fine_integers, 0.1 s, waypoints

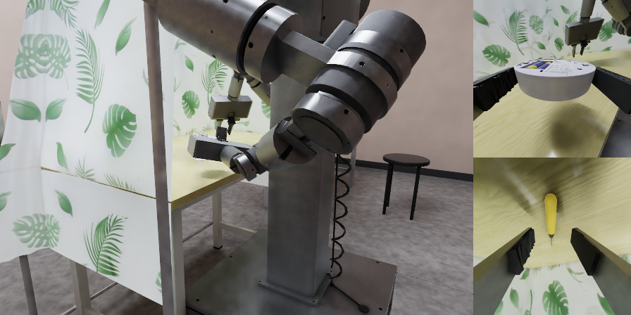R 391 -257 66, 43 -24 -87, 51 86 2, 45. L 179 112 104, 78 -63 0, -62 -76 -22, 93. Camera -369 835 278, 52 -82 -24, -84 -54 0
39135,-25720,6613,7021,25383,-1646,4548,17942,11239,10402,18174,-8865,19643,9315

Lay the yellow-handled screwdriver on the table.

39109,-26003,6607,6974,25386,-1662,4467,17973,11263,10351,18203,-8675,19522,7929
